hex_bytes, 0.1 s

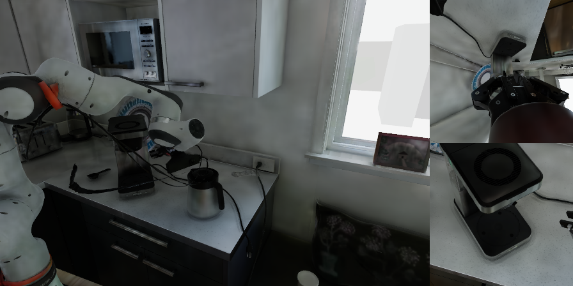R -257 454 1002, -56 56 61, -75 -4 -66, 28. Camera 696, -1 37 93, 100 2 0

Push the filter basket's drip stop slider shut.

7B583D8688087D4806AD6
